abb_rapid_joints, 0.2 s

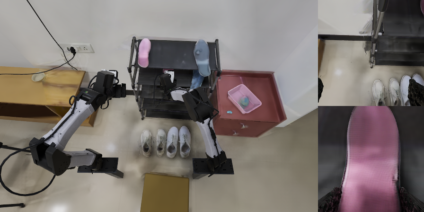R joints 30 136 87 10 23 21, 550 -76 171, 82 0 -58, -2 -100 -4, 61. L joints -23 75 68 -40 -13 -15, 352 202 387, 70 -5 -71, -6 -100 1, 90. Camera -143 -46 1118, 47 3 -88, 1 -100 -2
T_ROB_R: MoveAbsJ [29.7,135.9,86.9,10.2,23.0,20.7], vmax, fine, tool0;
T_ROB_R: g_MoveTo 60.6;
T_ROB_L: MoveAbsJ [-23.1,75.1,68.2,-40.0,-13.0,-15.1], vmax, fine, tool0;
T_ROB_L: g_MoveTo 89.6;

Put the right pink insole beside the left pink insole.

T_ROB_R: MoveAbsJ [32.8,126.0,77.5,9.2,25.9,22.6], vmax, fine, tool0;
T_ROB_R: g_MoveTo 42.7;
